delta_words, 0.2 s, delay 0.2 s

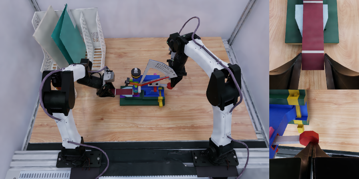R 180 794 531, -12 99 -4, 99 12 -1, 0. L -118 864 528, 87 50 -1, -1 -1 -100, 35. Camera 920, -1 85 53, 100 1 0

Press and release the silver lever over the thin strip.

R right 3 down 11 away 8 tipaway 1 tipright 1 L right 1 up 2 away 2 tipaway 1 tipright 1 close 35
